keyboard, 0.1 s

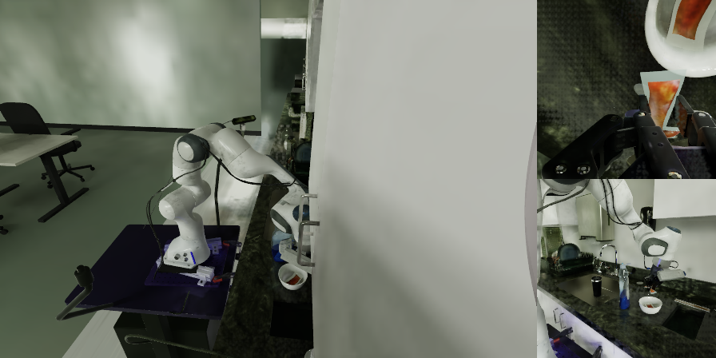R 172 811 792, 18 93 32, -82 -4 58, 28. Camera 902, 0 47 88, 100 0 0

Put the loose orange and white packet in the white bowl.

> a12 r1 s7 e1 x28
